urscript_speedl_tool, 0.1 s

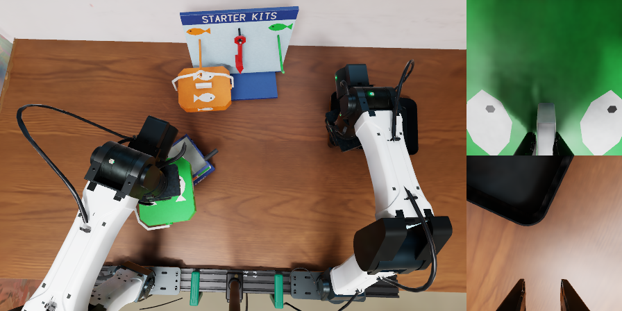R 277 715 232, 19 98 5, 31 -1 -95, 18. L -163 651 87, -1 100 0, 99 1 15, 9. Camera 874, 0 97 25, 100 0 0

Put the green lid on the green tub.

speedl(in_tool([0.000, 0.000, 0.000, 0.00, 0.00, 0.00]), a=5) # right
rq_move(210) # right
speedl(in_tool([-0.024, 0.104, 0.005, 0.00, 0.00, 0.72]), a=5) # left
rq_move(255) # left
